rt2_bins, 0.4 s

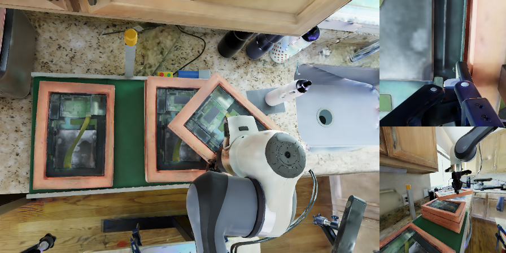R 451 -46 256, -1 -3 -100, -74 67 -2, 25. Camera 452 199 934, 13 -25 -96, -4 -97 24

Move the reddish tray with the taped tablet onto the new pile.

0 145 163 128 128 127 88 255
